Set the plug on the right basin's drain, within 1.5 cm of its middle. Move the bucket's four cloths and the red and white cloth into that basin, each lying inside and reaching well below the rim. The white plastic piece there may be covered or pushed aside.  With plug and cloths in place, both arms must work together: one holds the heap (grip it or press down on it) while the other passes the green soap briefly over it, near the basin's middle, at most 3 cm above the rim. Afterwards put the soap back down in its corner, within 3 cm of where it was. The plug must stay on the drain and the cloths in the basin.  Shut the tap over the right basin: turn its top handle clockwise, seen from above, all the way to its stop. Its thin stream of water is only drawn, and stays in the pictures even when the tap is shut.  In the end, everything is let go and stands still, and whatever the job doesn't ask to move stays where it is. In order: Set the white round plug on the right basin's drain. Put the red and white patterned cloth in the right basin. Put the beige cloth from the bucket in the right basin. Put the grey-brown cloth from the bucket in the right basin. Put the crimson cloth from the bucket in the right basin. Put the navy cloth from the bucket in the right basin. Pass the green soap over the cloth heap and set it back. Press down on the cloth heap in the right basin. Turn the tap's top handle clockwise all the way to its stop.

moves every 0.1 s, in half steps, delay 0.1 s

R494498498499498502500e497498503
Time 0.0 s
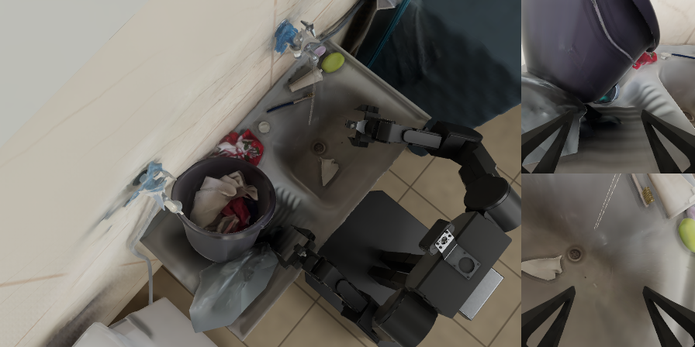C580 R579852358456580540517464592099e675835343 L515838254426534558562501578099e592862174

R483494493498494504500e492490509
R464486482497488507500e480480522
R445478470496480509500e468468534
R438474462494476508500e462458542
R437472464494476508500e458446547
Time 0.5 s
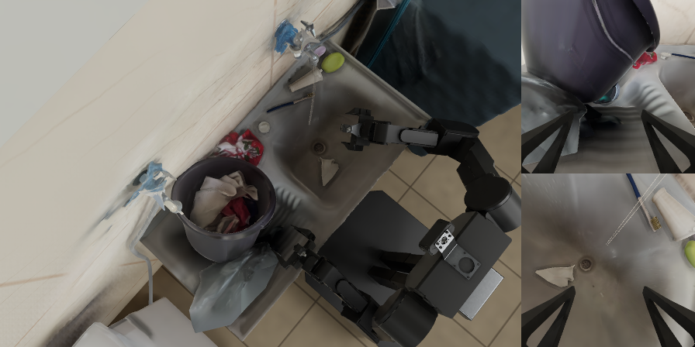C580 R568846350444578528507471595099e669830348 L515838254426534558562501578099e592862174

R436470461492474509500e456434551
R441472459491474507500e455424553
R450474465494476504500e456414551
R458476471493480501500e460404548
R469482480490484498500e464398543
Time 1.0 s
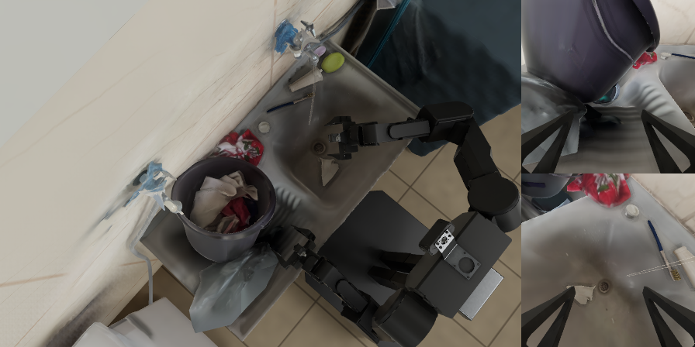C580 R551837335433574503486483597099e658812359 L515838254426534558562501578099e592862174

R478484495492490499500e471392537
R487488514493498495500e478390532
R497492527492504492500e485390524
R501490544493510495500e490392518
R509490559496514494500e500394511
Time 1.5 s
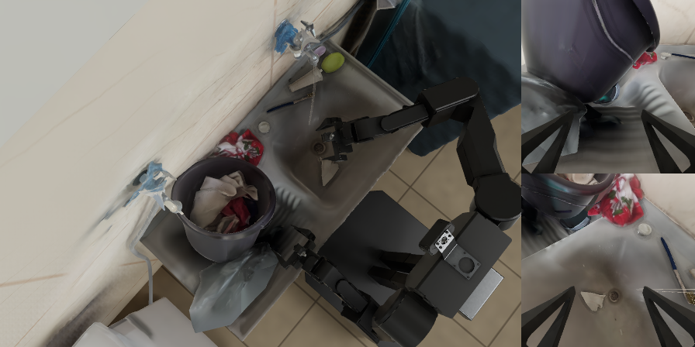C580 R546831333433573490480495598099e650786366 L515838254426534558562501578099e592862174

R515490572499520493500e507402505
R516488579500524496500e511410500
R520488579499524497500e514420497
R524488580501526498500e518430495
R526486577500526500500e520442494
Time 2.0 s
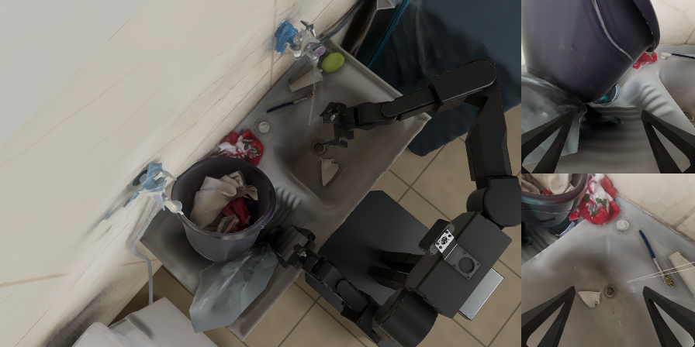C580 R548826345433574497495500600099e650765367 L515838254426534558562501578099e592862174

R524490565500520500500e518454495
R520494554501516498500e515466496
R516498539501512498500e510482498
R510500526502508501500e507492499
R510504517
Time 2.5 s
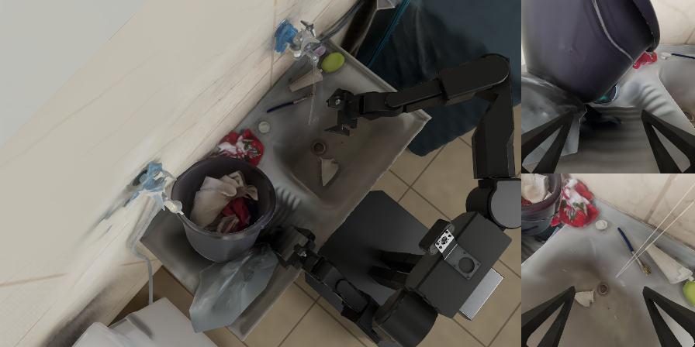C580 R551823355433574504507500600099e652756366 L515838254426534558562501578099e592862174

R510506513
R508504512
R508504512
R508504512
R505502509
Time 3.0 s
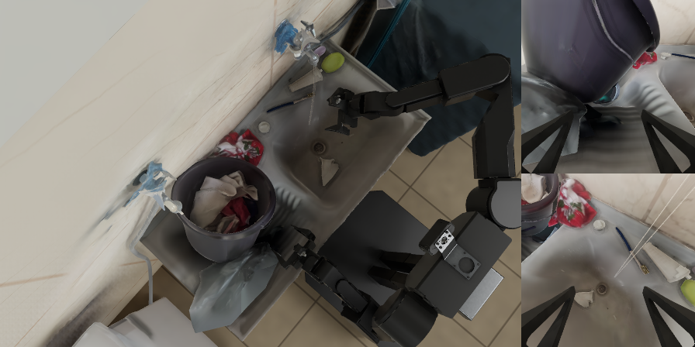C580 R552824356433574505508500600099e653756366 L515838254426534558562501578099e592862174

R502500505
hold
hold
hold
R472508499499510497464
R443514495498522495464
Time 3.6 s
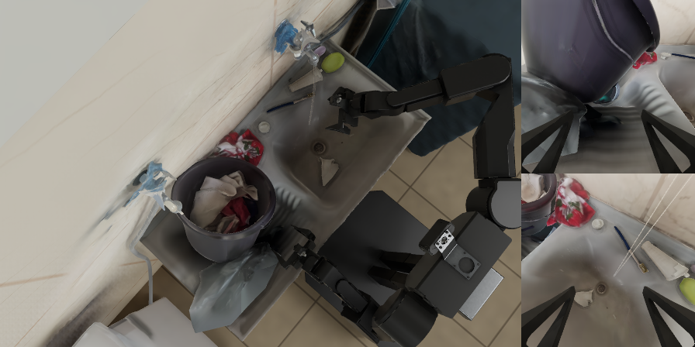C580 R552824359434575510515501599085e649756365 L515838254426534558562501578099e592862174

R417518475498518495477
R412522457497514497500
R420524474497520497500
R422522479495522496500
R418520478497522497500
